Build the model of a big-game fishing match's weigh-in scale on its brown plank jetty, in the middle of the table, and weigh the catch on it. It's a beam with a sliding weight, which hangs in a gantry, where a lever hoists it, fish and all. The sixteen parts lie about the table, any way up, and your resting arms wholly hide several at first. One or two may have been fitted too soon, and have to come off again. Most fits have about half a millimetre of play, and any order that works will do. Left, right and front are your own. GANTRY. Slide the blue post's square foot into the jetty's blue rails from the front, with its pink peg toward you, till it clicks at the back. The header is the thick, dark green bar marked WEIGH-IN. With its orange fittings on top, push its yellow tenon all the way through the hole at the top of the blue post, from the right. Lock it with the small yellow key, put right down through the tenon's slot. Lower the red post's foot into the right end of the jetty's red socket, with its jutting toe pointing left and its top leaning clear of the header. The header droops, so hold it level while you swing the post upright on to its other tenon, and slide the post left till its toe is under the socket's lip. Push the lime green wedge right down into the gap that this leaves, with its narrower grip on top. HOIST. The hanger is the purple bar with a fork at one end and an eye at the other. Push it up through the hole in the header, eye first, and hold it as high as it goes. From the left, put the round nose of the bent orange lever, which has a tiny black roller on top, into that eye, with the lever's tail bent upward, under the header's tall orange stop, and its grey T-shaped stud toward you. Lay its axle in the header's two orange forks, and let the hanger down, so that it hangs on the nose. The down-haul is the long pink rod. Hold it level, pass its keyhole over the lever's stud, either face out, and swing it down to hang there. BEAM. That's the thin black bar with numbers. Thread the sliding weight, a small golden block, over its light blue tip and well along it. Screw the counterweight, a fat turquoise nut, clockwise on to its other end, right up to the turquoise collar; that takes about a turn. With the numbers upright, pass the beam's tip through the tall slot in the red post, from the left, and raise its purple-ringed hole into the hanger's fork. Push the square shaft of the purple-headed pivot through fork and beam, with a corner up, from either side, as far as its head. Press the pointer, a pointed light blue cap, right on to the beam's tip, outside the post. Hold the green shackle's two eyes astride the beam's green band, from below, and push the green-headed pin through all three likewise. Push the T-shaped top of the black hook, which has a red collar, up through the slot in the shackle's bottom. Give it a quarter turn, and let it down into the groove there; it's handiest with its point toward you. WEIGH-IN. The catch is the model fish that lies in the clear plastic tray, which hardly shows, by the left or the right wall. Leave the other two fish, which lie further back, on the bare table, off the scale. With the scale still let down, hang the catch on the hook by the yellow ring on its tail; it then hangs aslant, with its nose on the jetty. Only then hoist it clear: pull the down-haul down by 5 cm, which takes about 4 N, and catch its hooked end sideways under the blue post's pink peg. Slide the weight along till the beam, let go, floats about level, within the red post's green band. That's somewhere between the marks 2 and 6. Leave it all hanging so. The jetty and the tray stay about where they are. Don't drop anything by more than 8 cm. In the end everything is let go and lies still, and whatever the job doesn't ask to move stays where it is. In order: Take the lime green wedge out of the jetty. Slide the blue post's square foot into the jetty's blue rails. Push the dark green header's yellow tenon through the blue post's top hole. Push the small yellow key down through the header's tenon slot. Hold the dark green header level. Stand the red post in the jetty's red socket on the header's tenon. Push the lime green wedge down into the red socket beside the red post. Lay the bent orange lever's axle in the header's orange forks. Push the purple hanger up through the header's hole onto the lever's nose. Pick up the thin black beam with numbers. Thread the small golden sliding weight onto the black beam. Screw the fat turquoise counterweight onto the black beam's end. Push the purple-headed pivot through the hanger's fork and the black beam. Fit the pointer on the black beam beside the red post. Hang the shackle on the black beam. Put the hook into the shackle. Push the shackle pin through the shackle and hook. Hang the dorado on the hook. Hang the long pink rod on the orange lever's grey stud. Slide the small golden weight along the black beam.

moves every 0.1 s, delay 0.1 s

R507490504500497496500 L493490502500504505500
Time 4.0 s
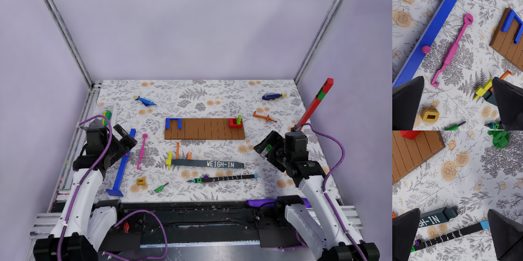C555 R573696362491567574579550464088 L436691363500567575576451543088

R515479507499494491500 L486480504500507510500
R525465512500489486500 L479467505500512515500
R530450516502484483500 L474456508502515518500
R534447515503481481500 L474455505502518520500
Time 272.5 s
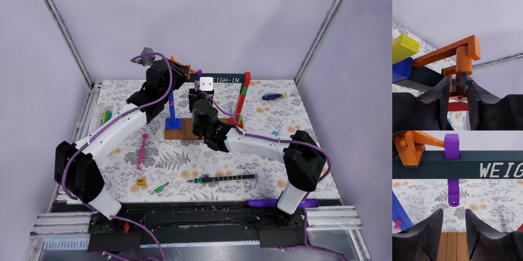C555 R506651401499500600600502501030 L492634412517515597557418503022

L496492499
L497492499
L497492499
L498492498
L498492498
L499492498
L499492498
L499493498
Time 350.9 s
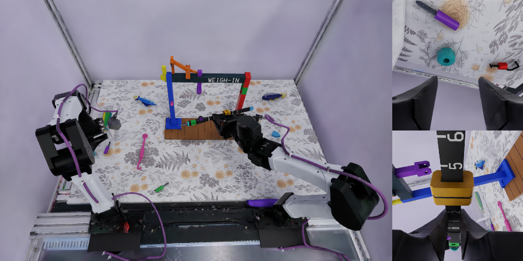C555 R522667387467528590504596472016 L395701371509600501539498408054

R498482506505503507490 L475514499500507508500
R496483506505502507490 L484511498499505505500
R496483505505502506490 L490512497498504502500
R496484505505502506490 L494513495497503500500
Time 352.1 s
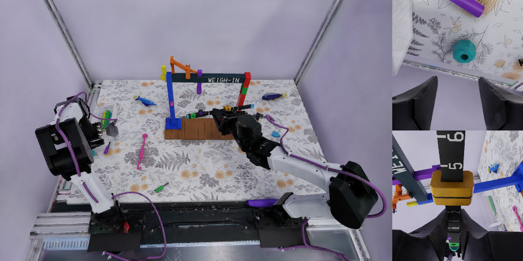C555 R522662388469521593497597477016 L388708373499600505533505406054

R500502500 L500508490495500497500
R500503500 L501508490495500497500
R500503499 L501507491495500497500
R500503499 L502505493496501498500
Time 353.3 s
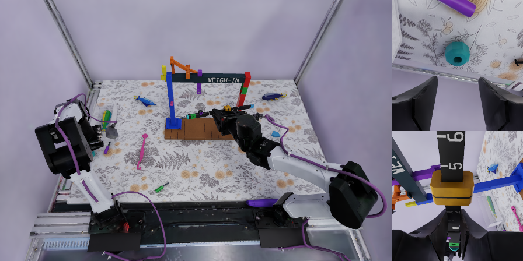C555 R522663388469522592498597476016 L387710371501600500533500405054

hold
L501506501
L501513501
L501519501
L500519504
L498517507
L498511509503499500500
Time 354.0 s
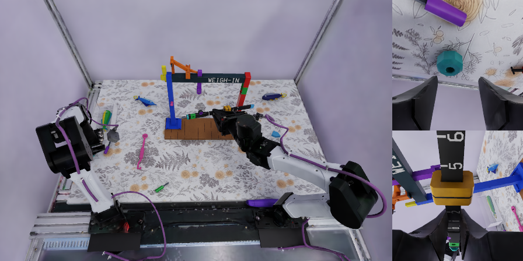C555 R522663388469522592498597476016 L388716369502600498533497406054

L498509510504499500500
L498509508503499500500
L498511507503499501500
L498512506
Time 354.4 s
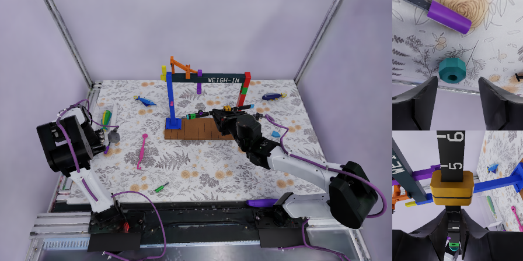C555 R522663388469522592498597476016 L388718369502600499533498406054

L499512506
L498508507
L498504507
L498502507
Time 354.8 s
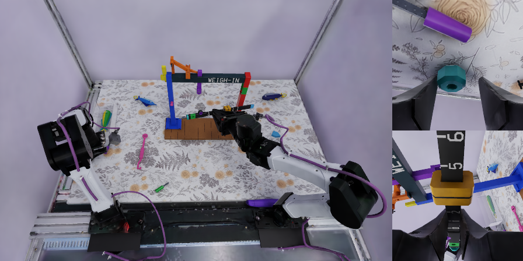C555 R522663388469522592498597476016 L388720369502600499533498406054

L498502506
L499502505
L499502505
L499502504
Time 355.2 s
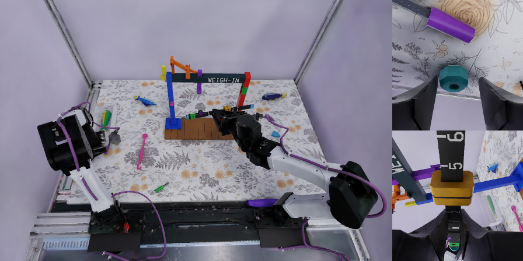C555 R522663388469522592498597476016 L388720370501600500533500405054

L500502503
hold
hold
hold
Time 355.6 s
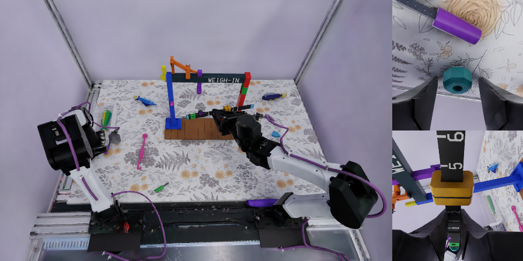C555 R522663388469522592498597476016 L388721371501600501533501406054

hold
L501499500500500499460
L501499500500500499460
L501499500500500499460
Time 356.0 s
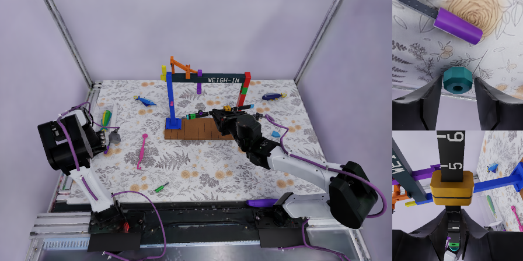C555 R522663388469522592498597476016 L388721371501600501534501406032

L501499500500500500469
L500499500500500500469
L500499500500500500469
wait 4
L503484498500499499490
L505468497500499497490
L517455489502493492490
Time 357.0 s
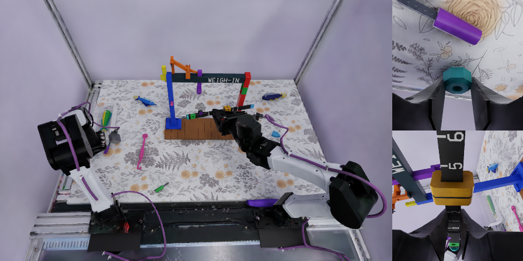C555 R522663388469522592498597476016 L389721370503600499534498406032

L526444485505488488490
L534444485508482485490
L538450486508479483490
L537464496508477483490
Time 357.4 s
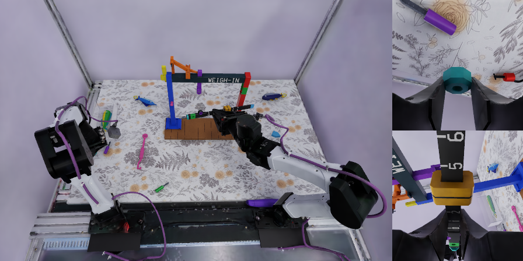C555 R522663388469522592498597476016 L397707366515599506545498411032

L535474505508476484490
L533482516510475485490
L532485523511474486490
L533486529513474486490
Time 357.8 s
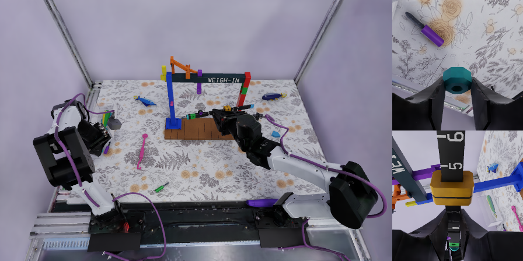C555 R522663388469522592498597476016 L406703367526595514564494424032

L534487532513474485490
L534485534513475484490
L535483535513476482490
L536480535513477481490
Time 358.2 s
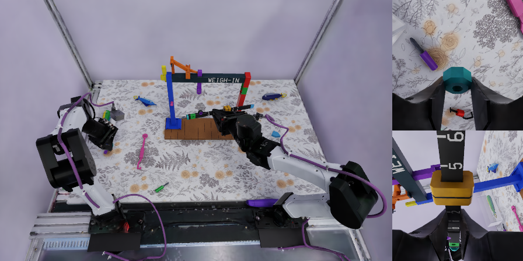C555 R522663388469522592498597476016 L416703373533590527579489440032

L538477535513477479490
L539473534512479477490
L541470534512480476490
L542467532510482474490
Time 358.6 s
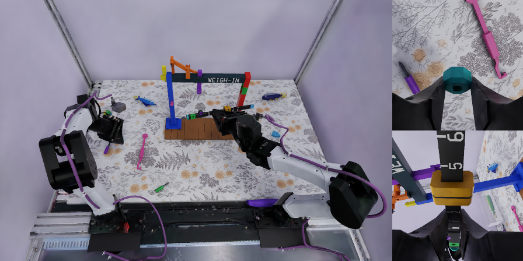C555 R522663388469522592498597476016 L426701380542582539587475457032

L543465530510484474490
L544462527508486472490
L544460525508487471490
L544456522506489471490
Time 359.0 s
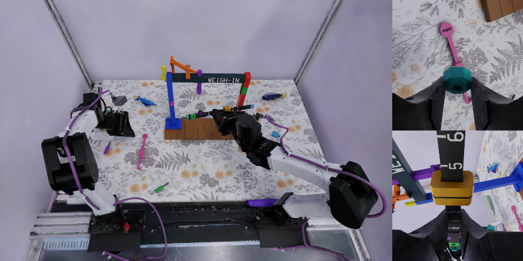C555 R522663388469522592498597476016 L438697385553571547585455472032

L544454519506491470490
L544450515504493470490
L544449511503495469490
L542447507502497470490
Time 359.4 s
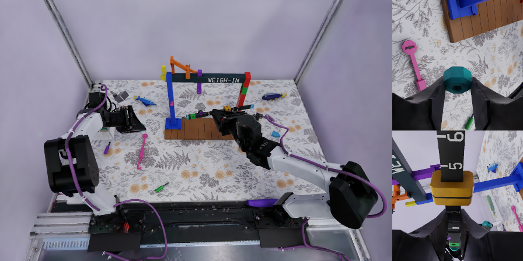C555 R522663388469522592498597476016 L450690387564558550573434483032

L541446504501499470490
L540445499500502470490
L539444495499504471490
L537443490497506472490
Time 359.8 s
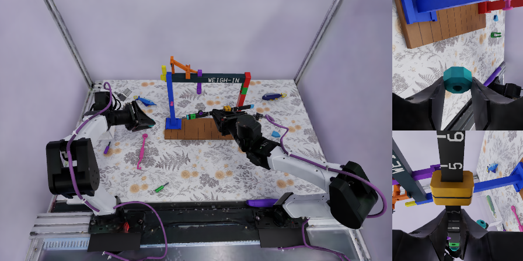C555 R522663388469522592498597476016 L461682387576544548553416492032

L535443486496507472490
L532444482495509474490
L529446478494510475490
L523449475492509476490
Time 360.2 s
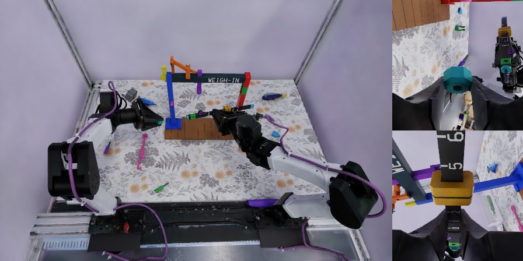C555 R522663388469522592498597476016 L471672383587530540531405503032

L519453473490507477490
L514458472489505480490
L511461475491504482490
L508465479494504486490
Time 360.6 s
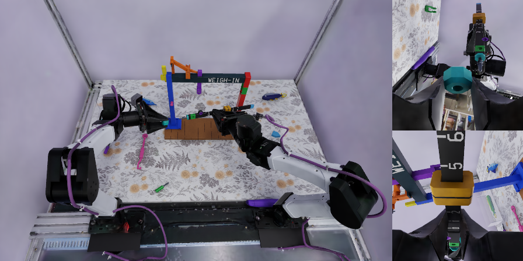C555 R522663388469522592498597476016 L476666376592519533512403521032

L509470486499503489490
L510475492503503493490
L511479496507502495490
L510481497508502497490
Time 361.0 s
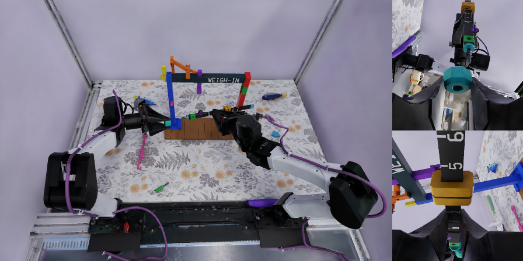C555 R522663388469522592498597476016 L479662373594514530504405531032

L509484499509501497490
L509486500508500498490
L508488502508499498490
L505490503508498499490
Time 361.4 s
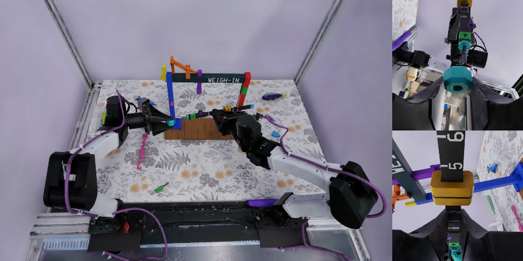C555 R522663388469522592498597476016 L482660372596512527503405531032

L502491505509497499490
L500492505509497499490
L500492505509497499490
L500492505509497500490
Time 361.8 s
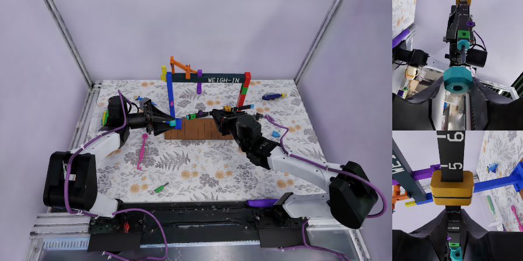C555 R522663388469522592498597476016 L483660372596511527503405531032

L500492505509497500490
L500493504508498500490
L500493503507498500490
L500494501506499500490
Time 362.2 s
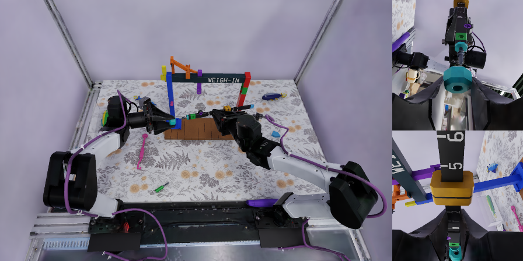C555 R522663388469522592498597476016 L483659373595510529502404527032

L500496500504499500490
L500497499
L500497499
L500498498
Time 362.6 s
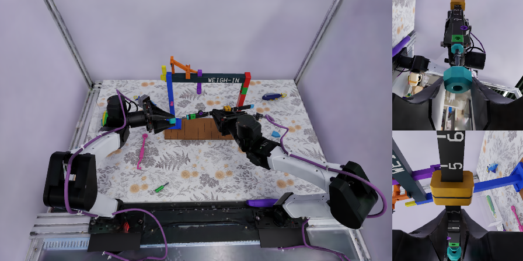C555 R522663388469522592498597476016 L483659374595509531502403524032

hold
hold
hold
hold
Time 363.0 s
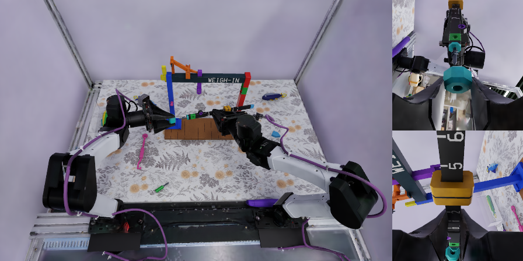C555 R522663388469522592498597476016 L483658373595509531502403523032

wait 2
L503502501
L505503501
L506502502498500500490
L507503503
L507503505498500499490
L506503505
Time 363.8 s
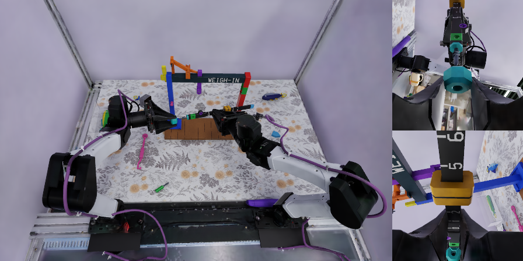C555 R522663388469522592498597476016 L485658373595509530502403523032

L504503506
L502504506497499499490
L501504506496499499490
L501505505496499499490
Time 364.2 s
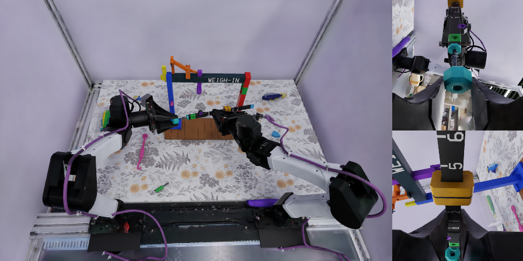C555 R522663388469522592498597476016 L485658373595508530502402522032

L501505505496499500490
L501505504497500500490
L501503503
hold
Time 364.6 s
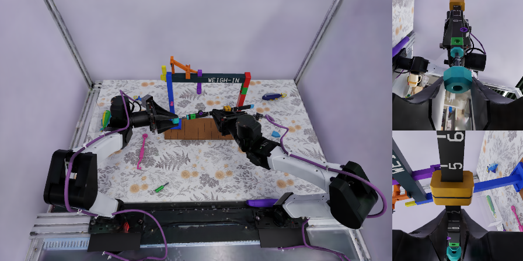C555 R522663388469522592498597476016 L486659374595509530501403525032

hold
L500497500
L500496500
L500497500
L500497500
L500497500
L500497500
L500497500
L500497500
L500497500
L500497500
L500497500
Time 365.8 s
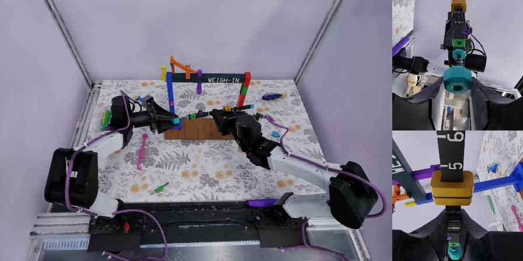C555 R522663388469522592498597476016 L486659374595509530501403526032

hold
hold
hold
hold
hold
L500500498
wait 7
L501501499
L502501499
L503501500
L504500500
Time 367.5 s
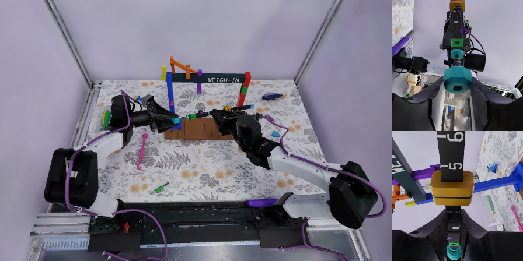C555 R522663388469522592498597476016 L486659374595509529501403525032

L504501501
L504501503
L504501504
L504501505
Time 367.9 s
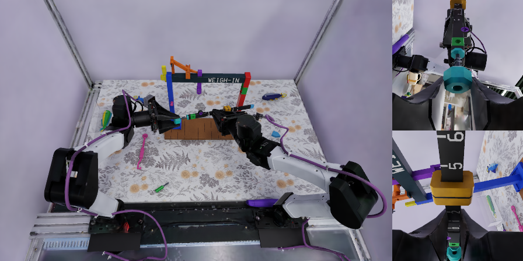C555 R522663388469522592498597476016 L487659374595509528502403525032

L505501505
L506501505
L505501505
L504500505
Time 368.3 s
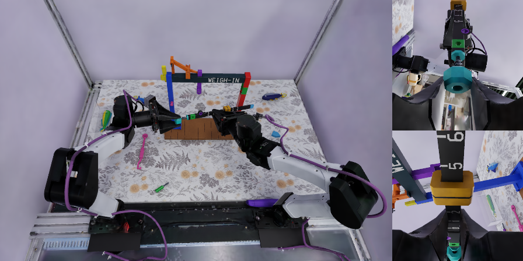C555 R521663388468522592498597476016 L488659374595509529502403525032

L502500505
L502500505
L502500505
L502500505
L502500505
L501501505
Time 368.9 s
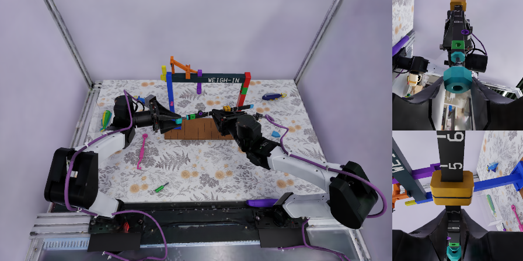C555 R521663388468522592498597476016 L488659374595509529502403525032

L501501504
L500501504
L499501503
L499500503
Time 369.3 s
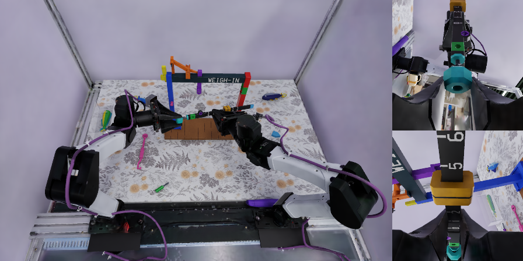C555 R521663388468522592498597476016 L489659374595509529502403525032

L499501502
hold
hold
hold
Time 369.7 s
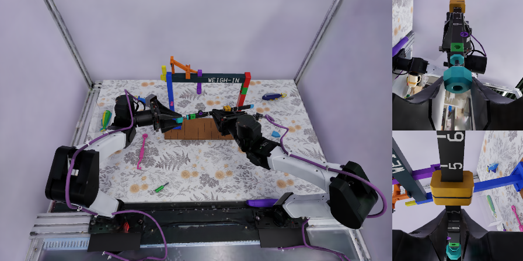C555 R521663388468522592498597476016 L489659375595509530502403525032

L500501500
L501501501500499500490
L502501501
L502500501
L502501501
L503501500
L503500501
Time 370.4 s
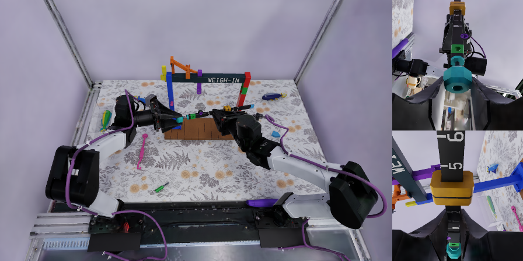C555 R522663388469522592498597476016 L489659375595509530501403525032

L503500501
L502500501
L502500501
L502499501
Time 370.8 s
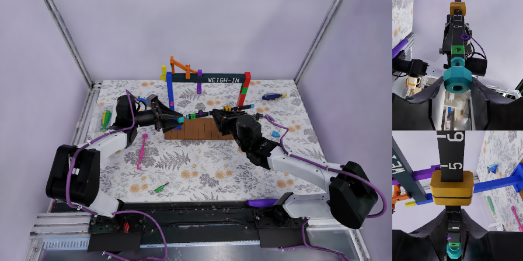C555 R522663388469522593498597476016 L490659375595509530501403525032

L503500501
L502499501
hold
hold
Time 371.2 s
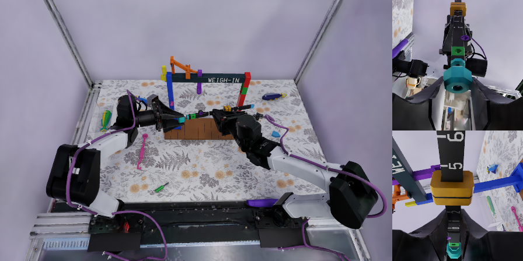C555 R522663388469522593498597476016 L491659376595509530501403525032

hold
L500499501508500503490
L501500500516501505490
L500500500523501506490
L500500500527501507490
